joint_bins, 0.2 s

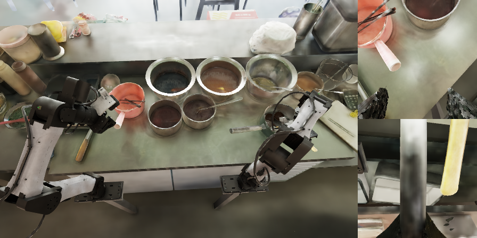R joints -47 84 74 -90 25 -51, 88 -522 175, -42 -16 -89, 14 -98 11, 12. L joints -23 67 91 -87 9 25, 200 222 305, 37 -32 -87, -75 -65 -8, 56. Camera -193 -22 959, 50 -3 -87, -6 -100 0

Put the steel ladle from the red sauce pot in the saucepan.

137 133 127 127 136 136 0 128 128 128 128 128 128 151
